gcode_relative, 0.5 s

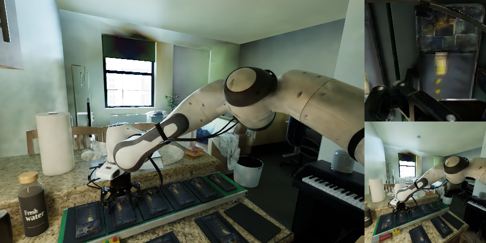R 628 364 59, 0 0 -100, -6 -100 0, 86. Camera -20 470 547, 85 -48 -20, -48 -87 4

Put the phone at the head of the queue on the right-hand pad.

G91 G1 X-3.3 Y-5.2 Z30.1 A-0.1 B0.0 C-1.5 S62.3
